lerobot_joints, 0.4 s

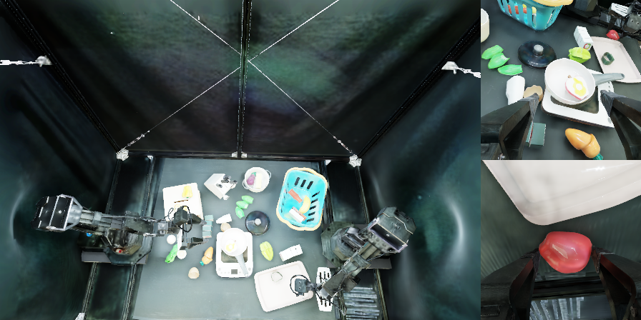R joints 49 -4 55 9 43 49, -176 -355 16, -1 -14 -99, 100 -9 0, 54. L joints 2 -23 70 -4 -26 -15, 19 130 158, 6 -93 -37, -94 -17 29, 68. Camera -204 12 1250, 45 -1 -89, 2 -100 2
{"right_j1.pos": 49.4, "right_j2.pos": -3.9, "right_j3.pos": 54.9, "right_j4.pos": 8.6, "right_j5.pos": 43.2, "right_j6.pos": 49.1, "right_grip.pos": 79, "left_j1.pos": 2.4, "left_j2.pos": -23.4, "left_j3.pos": 70.4, "left_j4.pos": -3.8, "left_j5.pos": -26.0, "left_j6.pos": -14.8, "left_grip.pos": 100}

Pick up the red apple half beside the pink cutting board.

{"right_j1.pos": 48.3, "right_j2.pos": -13.8, "right_j3.pos": 58.5, "right_j4.pos": 8.7, "right_j5.pos": 41.7, "right_j6.pos": 48.6, "right_grip.pos": 59, "left_j1.pos": -0.5, "left_j2.pos": -22.9, "left_j3.pos": 70.7, "left_j4.pos": -5.2, "left_j5.pos": -29.9, "left_j6.pos": -9.0, "left_grip.pos": 100}
